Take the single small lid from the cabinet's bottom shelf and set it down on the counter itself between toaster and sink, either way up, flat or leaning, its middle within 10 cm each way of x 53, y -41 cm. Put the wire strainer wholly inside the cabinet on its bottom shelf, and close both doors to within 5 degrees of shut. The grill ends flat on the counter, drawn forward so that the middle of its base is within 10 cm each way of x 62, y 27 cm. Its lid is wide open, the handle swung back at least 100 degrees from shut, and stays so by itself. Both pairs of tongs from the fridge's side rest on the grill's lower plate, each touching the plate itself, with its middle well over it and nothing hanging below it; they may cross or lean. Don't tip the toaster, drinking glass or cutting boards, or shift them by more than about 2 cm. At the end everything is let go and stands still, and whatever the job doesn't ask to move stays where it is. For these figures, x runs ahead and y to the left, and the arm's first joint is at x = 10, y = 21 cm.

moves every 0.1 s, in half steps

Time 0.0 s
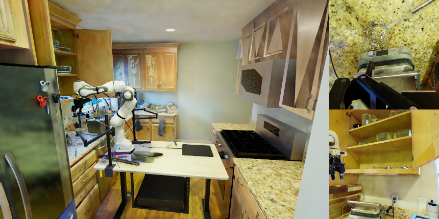C513 R276599635479597511489508401083e409543644

R513496527500502503460
R525490554501502507460
R538486578503504511460
R535484570503502511460
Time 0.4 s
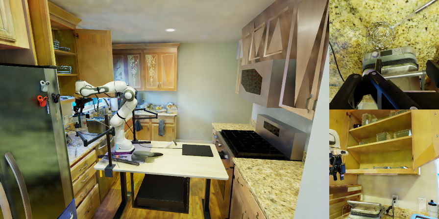C513 R278598641478597511486508401059e412545644

R539482574504500513460
R542482580506500514460
R545482591506500514460
R535488572504500513464
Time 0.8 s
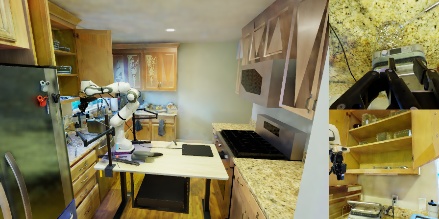C513 R283596651473596512484508402024e420549644

R536488574504500513472
R536486579506500514481
R539484591507500516490
R531488571504498513500
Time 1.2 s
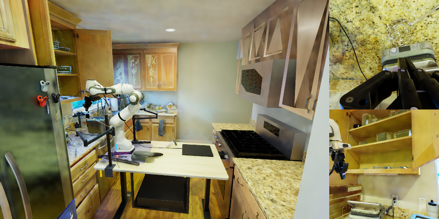C513 R288594661469594513482508402000e427554644

R532488572504498513500
R535486578506500514500
R539484591507500516500
R531488571506500514500
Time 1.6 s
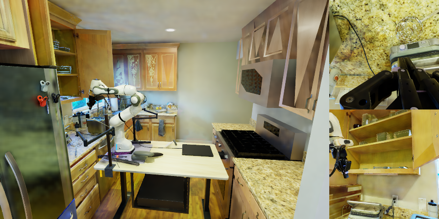C513 R293592672464592514480507402000e432559643

R532488572504500513500
R533488577506500514500
R538486589506500514500
R531490571506498511500
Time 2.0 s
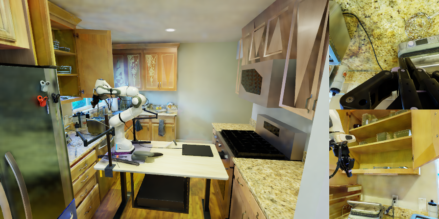C513 R297590682460590515479507403000e436563642

R532488572506498511500
R532488575507500513500
R536486588506500514500
R529490570506500511500
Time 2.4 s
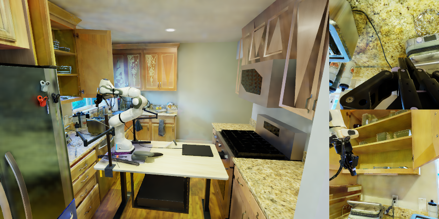C513 R302588693456588516477506403000e438567641

R531490571504500513500
R532488575507500513500
R538486589506500514500
R531490568506498511500
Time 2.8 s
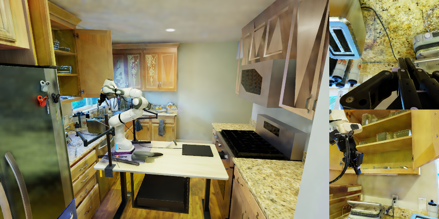C513 R306587703451586517475505403000e440569640

R531488571506498511500
R533484577506500511500
R538482589506500511500
R531484571506500509500
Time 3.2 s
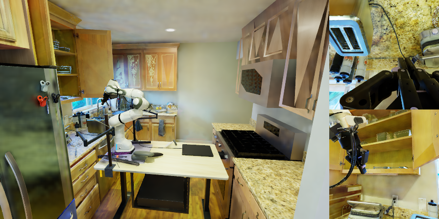C513 R311586713447583518474504403000e441571640

R531482574504500510500
R532480581506500511500
R536478594506500511500
R531482577506500509500
